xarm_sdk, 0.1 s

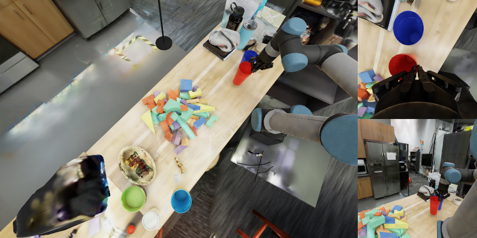R 277 -189 173, 8 1 -100, -98 -18 -8, 3. Camera 407 477 917, 14 -26 -95, -88 -47 0
arm.set_servo_cartesian([277.4, -189.4, 173.4, -175.4, -0.4, -79.8])
arm.set_gripper_position(32)

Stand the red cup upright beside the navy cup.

arm.set_servo_cartesian([277.4, -189.4, 156.9, -175.4, -0.3, -79.9])
arm.set_gripper_position(0)
